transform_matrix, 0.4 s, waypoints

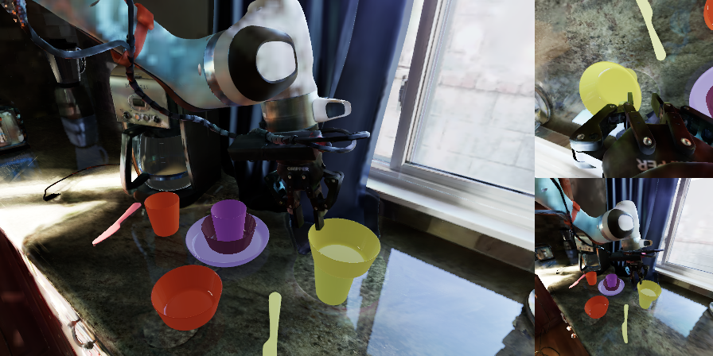R 601 -164 149, 2 -25 -97, -16 95 -25, 35. Camera 193 -407 481, 68 57 -47, 64 -76 1
matrix: -0.987 -0.162 0.022 0.601 -0.162 0.955 -0.248 -0.164 0.020 -0.248 -0.968 0.149; gripper: 0.035

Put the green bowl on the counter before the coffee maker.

matrix: -0.986 -0.161 0.040 0.606 -0.166 0.954 -0.251 -0.170 0.003 -0.254 -0.967 0.124; gripper: 0.034
